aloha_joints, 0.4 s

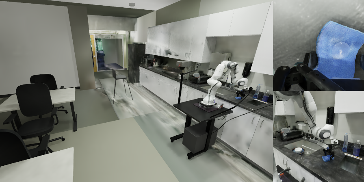R joints -19 14 -3 -136 1 149 0, 469 -194 13, -1 0 -100, 40 91 -1, 88. Camera -1986 -1243 895, 42 84 -35, 90 -45 0
[-0.328, 0.246, -0.060, -2.373, 0.017, 2.604, -0.001, 1.00]

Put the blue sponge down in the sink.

[-0.331, 0.236, -0.058, -2.384, 0.027, 2.610, -0.008, 0.55]
